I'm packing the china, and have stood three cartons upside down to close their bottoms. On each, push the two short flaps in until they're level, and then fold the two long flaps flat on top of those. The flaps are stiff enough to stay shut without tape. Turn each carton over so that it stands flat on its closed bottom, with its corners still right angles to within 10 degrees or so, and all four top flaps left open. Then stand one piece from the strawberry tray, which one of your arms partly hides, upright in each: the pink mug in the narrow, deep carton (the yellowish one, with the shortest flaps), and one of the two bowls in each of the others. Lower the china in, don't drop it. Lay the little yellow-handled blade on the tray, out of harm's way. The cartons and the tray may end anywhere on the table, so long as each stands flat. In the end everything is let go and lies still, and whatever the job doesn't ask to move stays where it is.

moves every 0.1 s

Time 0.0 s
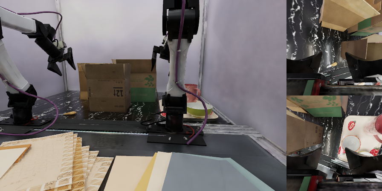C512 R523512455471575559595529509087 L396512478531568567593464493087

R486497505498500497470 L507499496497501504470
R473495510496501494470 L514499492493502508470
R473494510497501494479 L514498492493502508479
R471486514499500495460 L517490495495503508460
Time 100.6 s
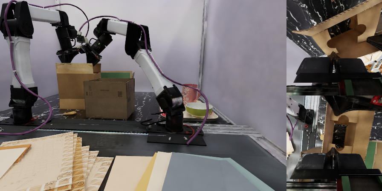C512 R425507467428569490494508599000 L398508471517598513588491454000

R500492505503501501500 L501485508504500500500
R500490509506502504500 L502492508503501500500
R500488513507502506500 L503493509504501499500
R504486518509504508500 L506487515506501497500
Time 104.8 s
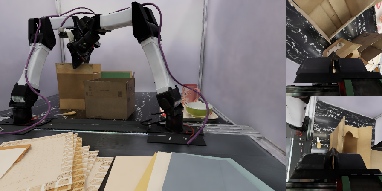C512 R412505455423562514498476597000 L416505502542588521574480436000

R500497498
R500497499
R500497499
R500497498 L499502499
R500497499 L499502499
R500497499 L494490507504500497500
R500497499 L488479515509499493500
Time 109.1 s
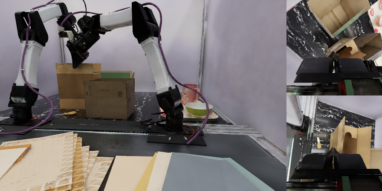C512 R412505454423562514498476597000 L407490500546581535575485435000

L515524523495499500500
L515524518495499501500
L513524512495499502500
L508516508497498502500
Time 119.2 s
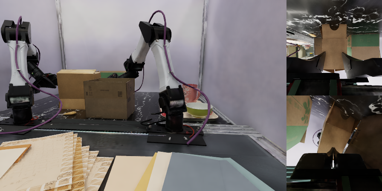C512 R442531474412548502519538409000 L379536477566575495509499600060

R496517495494499499500 L509489498499498498500
R498515497494500499500 L506488497499498498500
R499514497495500499500 L505488497
R499513498495500499500 L505487497
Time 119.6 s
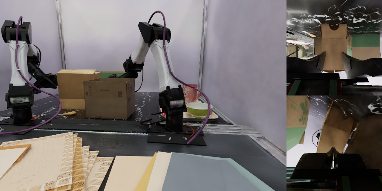C512 R442532473412548501519537409000 L380536477567574494509499600060

R499513497495500499500 L505487497
R499512497496500499500 L505488497
R499508497497500500500 L504491496
R499503497 L503494496497499498500
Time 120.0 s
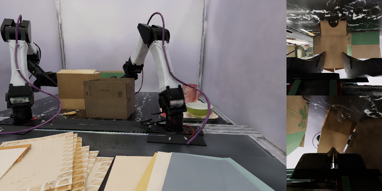C512 R441535473413549500519534408000 L381533477567574496508498600060

R500502497 L501498497497500498500
R501503497
R501503497
R501501498
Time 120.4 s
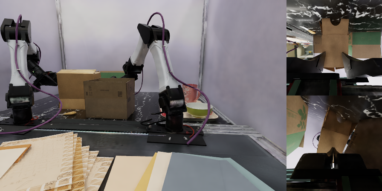C512 R441535473412548500519534408000 L381532476568573495507500600060

L499502502
L499502502
L498502502
L499502502
L499502502
L499501502
L499501502
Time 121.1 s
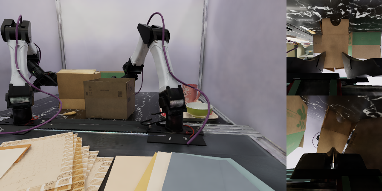C512 R441535473412548500519533408000 L381533476568573494507501600060

hold
hold
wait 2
R497503497499498493500 L506499500
R493505494498496486500 L512498499501501499500
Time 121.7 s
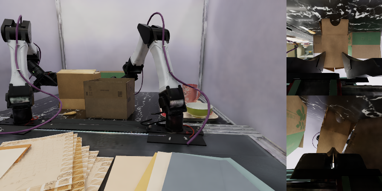C512 R441535473413548499519533407000 L381533476568573494508501600060

R487498496501495489500 L516495497499500496500
R483489502505496496500 L518491495498500494500
R487490502506497500500 L518489492496499493500
R487491502506498501500 L520487489494499491500
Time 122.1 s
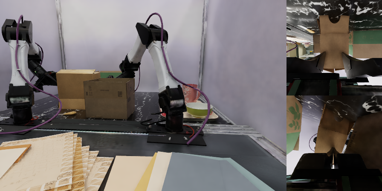C512 R439535471416554495525530408000 L384532477569572493510500600060

R487477502508497502500 L520473489497499491500
R487464501510497503500 L519460488501499491500
R486450501517496506500 L518447488509499490500
R484436501525494509500 L516437488517499489500
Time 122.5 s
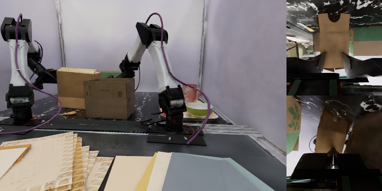C512 R439535471417555494525528407000 L384529476570572495510498600060

R483424500532493512500 L514434488523499489500
R483428500529493512500 L512450489517499490500
R484426499532493513500 L511454491518498491500
R486428499534492514500 L512456493520498492500
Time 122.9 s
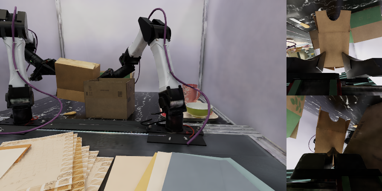C512 R438524470414552499527544414000 L385514474572569511509475596060

R487425498538490515500 L513450493524498492500
R491424496541489515500 L516447492528498493500
R494425495542488515500 L518448493530499494500
R499429496542488515500 L521453495531500494500
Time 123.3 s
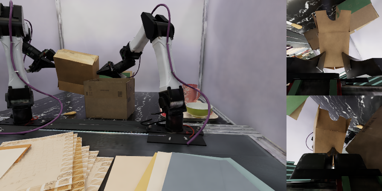C512 R439515469412546505530563429000 L386502473571564530507452587060

R502431497542488515500 L523457497531501495500
R506434498542488514500 L525463497531503494500
R510437497542488514500 L526467498530504495500
R512441497542489513500 L528471499530506495500
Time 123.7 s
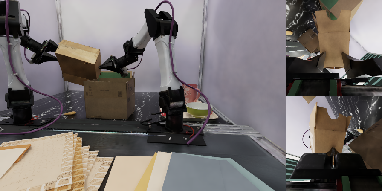C512 R442508470409541509530579446000 L390492472571555545508431572060

R513444496543489512500 L528473500530508495500
R513449496542488511500 L528476500530509496500
R513454495541488511500 L528478499531511497500
R512458496541488510500 L528480498531512498500
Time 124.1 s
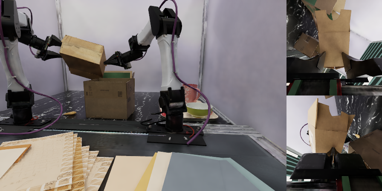C512 R449502472407533513529592474000 L397486472574540554511413548060

R512460497541488510500 L527480497531513499500
R511460497541489509500 L526481496531514499500
R510460498541489509500 L525483496531515500500
R510462498540489508500 L524487495531515501500
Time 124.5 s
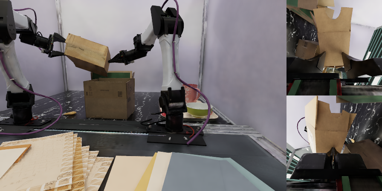C512 R454499475405527515527596500000 L403482472579527555516404523060

R509463498540489507500 L523488495532516503500
R509463498541489507500 L523491494532516504500
R508463499541489507500 L522492495532516506500
R508463499542489507500 L521495495532516507500
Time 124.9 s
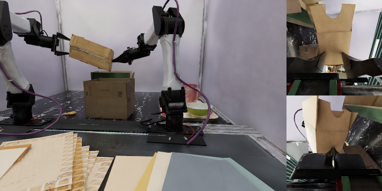C512 R459498478404521516525594525000 L409480471585517549521402498060

R507464498542489506500 L520498495532516509500
R506465497542489505500 L519502496532515510500
R506466497542490505500 L518506498531515510500
R506467496542490504500 L517508501531514511500
